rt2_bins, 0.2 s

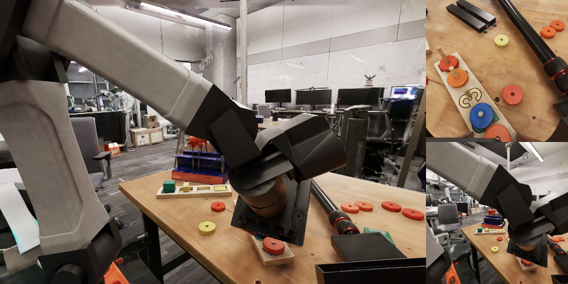R 271 -127 34, 70 27 -66, 35 -94 -2, 58. Camera -11 -314 276, 63 75 -21, 76 -64 -3

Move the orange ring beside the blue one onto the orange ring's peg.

0 128 128 128 129 128 128 54
